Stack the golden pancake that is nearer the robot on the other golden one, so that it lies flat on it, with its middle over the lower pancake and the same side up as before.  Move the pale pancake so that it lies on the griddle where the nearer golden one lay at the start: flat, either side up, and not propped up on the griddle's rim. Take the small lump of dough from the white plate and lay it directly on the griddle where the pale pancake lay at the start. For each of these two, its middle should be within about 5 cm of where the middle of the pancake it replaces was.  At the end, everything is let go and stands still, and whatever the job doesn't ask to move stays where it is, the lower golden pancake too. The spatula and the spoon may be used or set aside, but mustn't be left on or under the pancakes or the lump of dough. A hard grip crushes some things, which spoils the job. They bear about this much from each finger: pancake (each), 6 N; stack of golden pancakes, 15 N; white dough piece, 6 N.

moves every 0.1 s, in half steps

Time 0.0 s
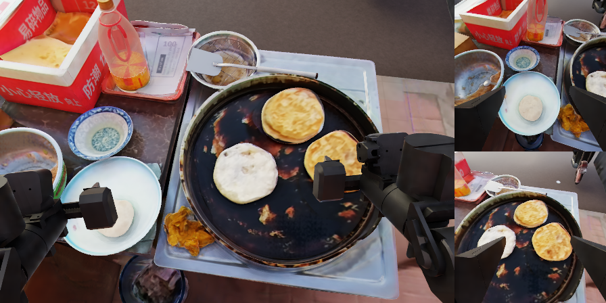C563 R557621310491562578599500511086 L433622291490562578599495516086

hold
R501502501499504504500
R503504503500508508500
R506508506499514513500
R504512507496516516500
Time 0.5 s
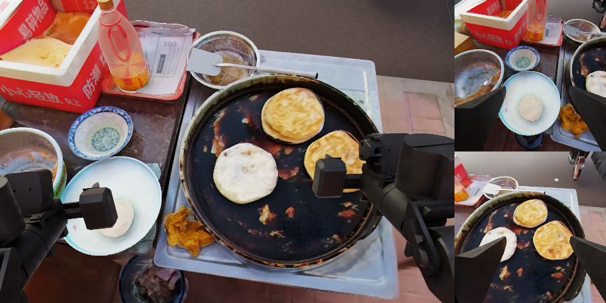C563 R558622311493563578600507504085 L433622290490562578598495516086

R507510507496520518500
R507514507498524523500
R509518508498526526500
R512520511496530527500
R513520510496532530500
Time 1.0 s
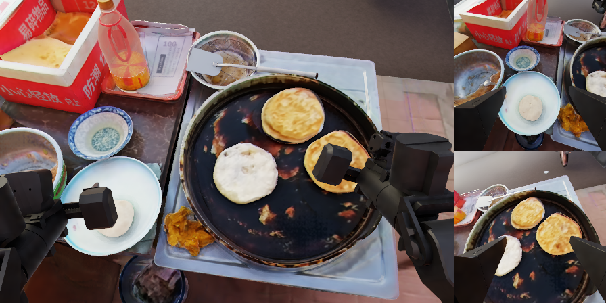C563 R560627312497564577595527481085 L433622290490562578598495516086

R513522510496536533500
R513524510496538535500
R514524511499540535500
R516524510501540537500
R516526510499540538500
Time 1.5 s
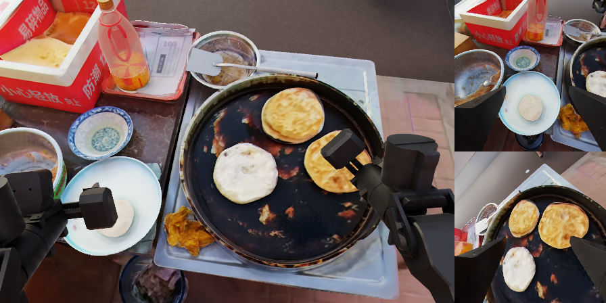C563 R563633314504565576571552452085 L433622290490562578598495516086

R517528508501542540500
R514526508501544540500
R517526508502544538500
R517526508504544540500
R516528507504544540500
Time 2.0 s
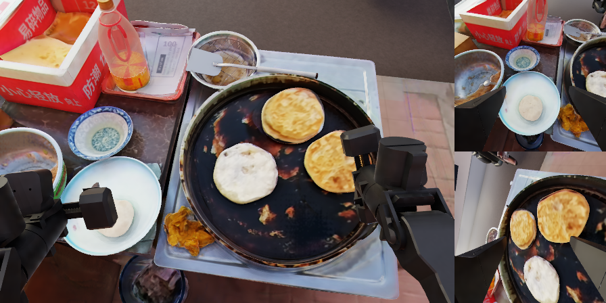C563 R566641315511566575528570434085 L433622290490562578598495516086

R517526505505542538500
R516526504503542537500
R516524504505540535500
R514524503505538532500
R514524503506538531500
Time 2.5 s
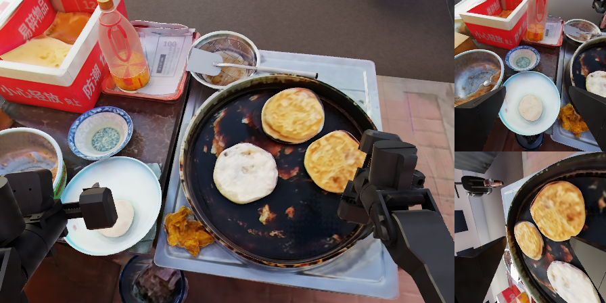C563 R569647316517567573482574436085 L433622290490562578598495517086

R514522503506536531500
R514520503506532528500
R510516501506530525500
R508516500506526523500
R511514500505522518500
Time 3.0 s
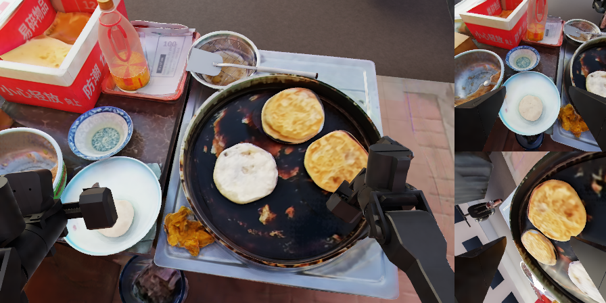C563 R571651317521567571450570449085 L433622290490562578598495517086

R508512500505520515500
R506508500504516513500
R504508501502512510500
R503504500500506506500
hold
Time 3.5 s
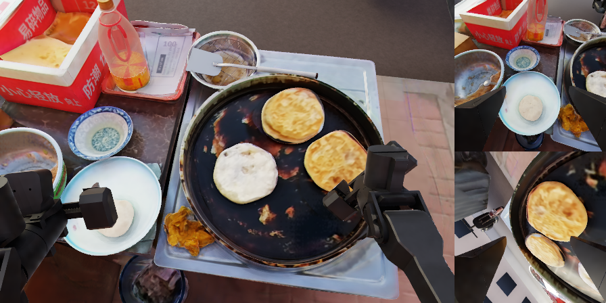C563 R572653317523568570439566456085 L433622290490562578598495517086

hold
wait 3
L504500504
L513500518501500493500
L530498538503502486500
L548500557504502479500
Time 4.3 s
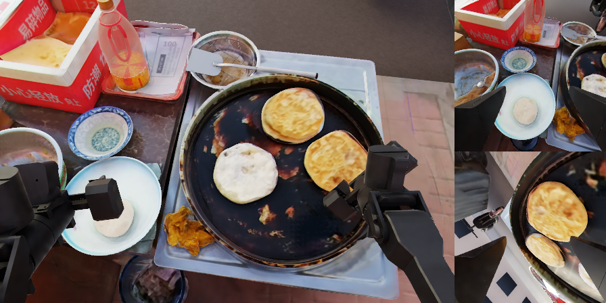C563 R573653317523568570439566456086 L437622295494562578598489516086

L565502571504502473500
L584506583504502467500
L602512590501504462500
L620520594498504459500
L640528591495504456500
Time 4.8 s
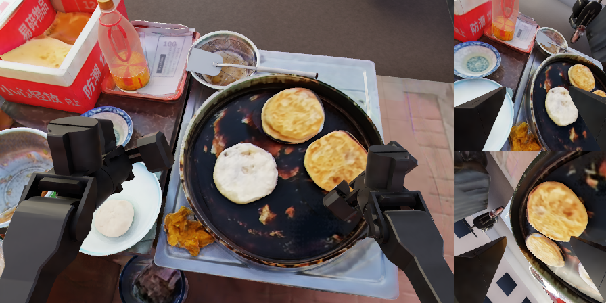C563 R573653317523568570439566456086 L461625317514560578590460515086

L659538586492504453500
L674546576489506454500
L684558560485506455500
L692564543482506455500
L691572526478506457500
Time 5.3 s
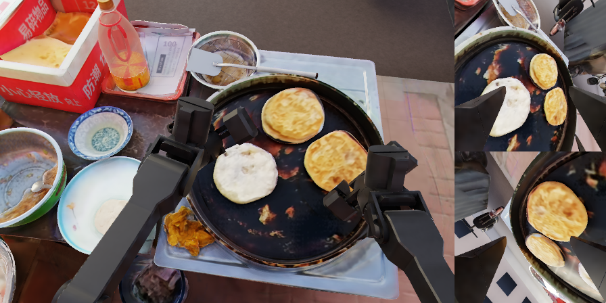C563 R573653317523568570439566456086 L505639332540559570570431519086

L687576508477506458500
L678576494477504464500
L665576479475506468500
L648568471477506472500
L624564467478504476500
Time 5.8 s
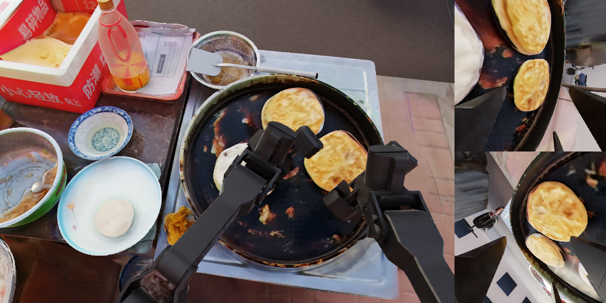C563 R573653317523568570439566456086 L545658328559558556549419533086

L597554469483502483500
L573538473487502487500
L544520484494502492500
L513506496
hold
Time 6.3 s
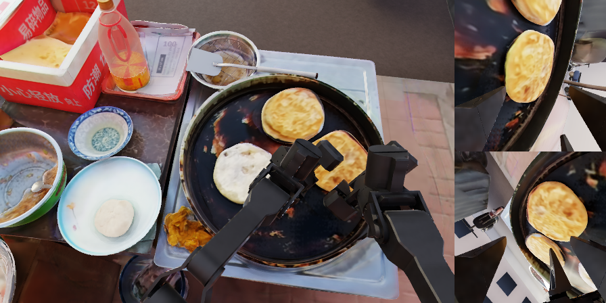C563 R573653317523568570439566456086 L558665324564557551543418538086

hold
hold
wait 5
R500502500500500500468 L503508500
R500500500500500500468 L503514500
R500502500500500500481 L501516501
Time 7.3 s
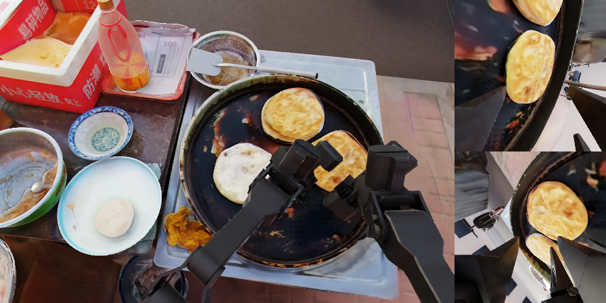C563 R573653317523568570439566457051 L558667324564557551543418538086

L499518501
L500514503
L500512503
L501510501
L500508500
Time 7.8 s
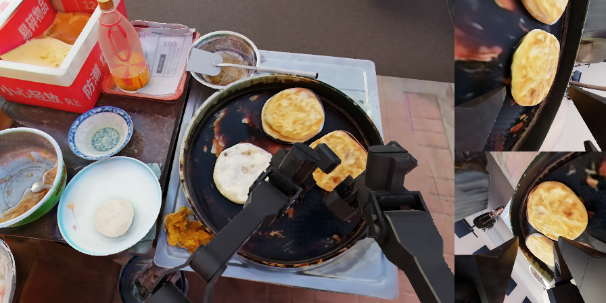C563 R573653317523567570439566457053 L558670324564557551543418538086

L499508501
L499512501
L500510503
L499510501
L500508503
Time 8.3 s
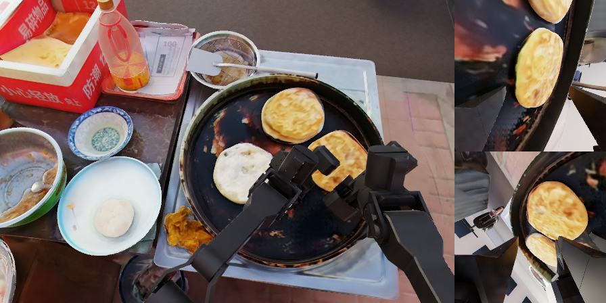C563 R573653317523567570439566457053 L558672324564557551543418538086

L500508503
L501510501
L500508500
L500510500
L499510501
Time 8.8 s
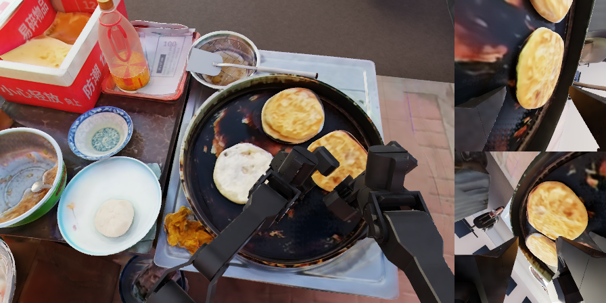C563 R573653317523567570439566457053 L558673324565557551542418537086

L499508501
L500508500
L500508500
L500506500
L497506500
L497506500
L497504500
L499506499
L499506499
L499506499
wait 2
L501490501
L506480503
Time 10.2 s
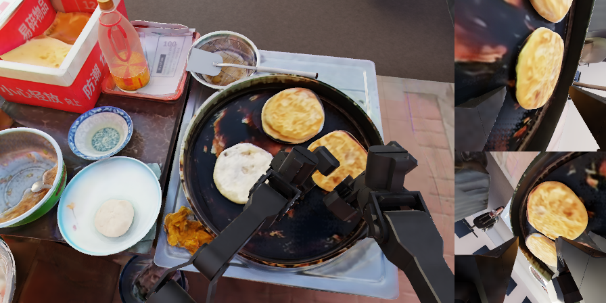C563 R573653317523567570439566457053 L559673325564557551543418538086

L506480503
L504488504
L509488506
L507488507
L507486507
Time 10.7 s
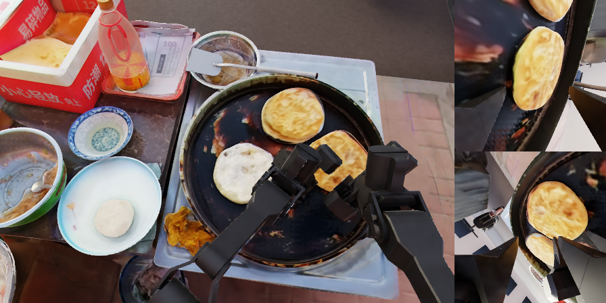C563 R573653317523567570439566457053 L560673325564558550544419538086

L509488508
L509488508
L510490507
L510486507
L510486507
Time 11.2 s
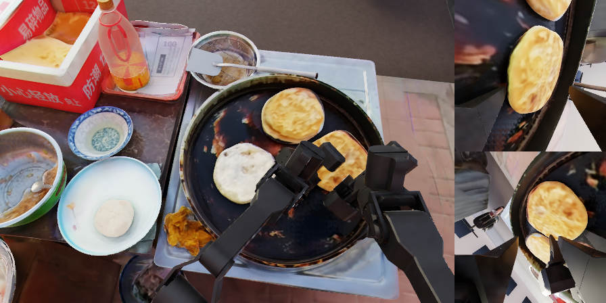C563 R573653317523567570439566457053 L562673327564558550544419539086

L509488506
L506486506
L503488503
L500486503
L503484503
L501488501
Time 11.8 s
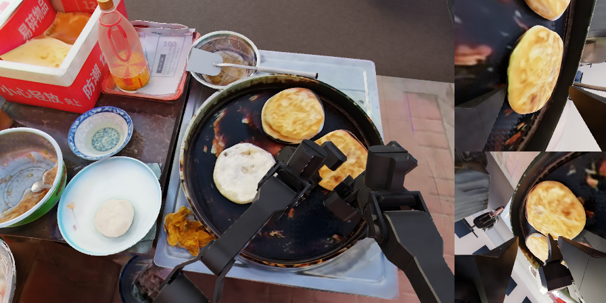C563 R573653317523567570439566457053 L562672327564558550544419538086

L503490500
hold
L500494500
hold
hold
hold
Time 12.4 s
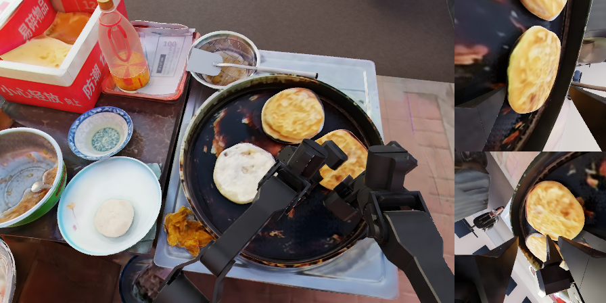C563 R573653317523567570439566457053 L563671327564558551543418538086

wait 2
L503500503
L506498506501500496500
L507498507
L507500504503500497500
L506500503
